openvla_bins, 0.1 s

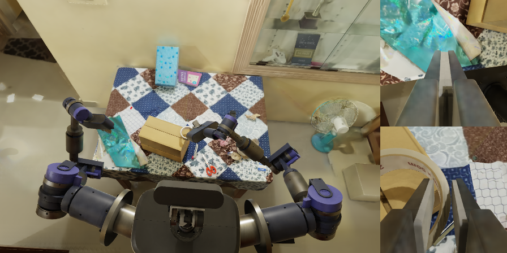R 14 14 1295, -38 -9 92, 82 -49 30, 13. L -435 26 1249, 21 39 90, 97 6 -25, 0. Camera 1391, 2 -49 -87

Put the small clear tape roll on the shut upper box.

109 124 131 128 126 124 0 128 128 128 128 128 128 0
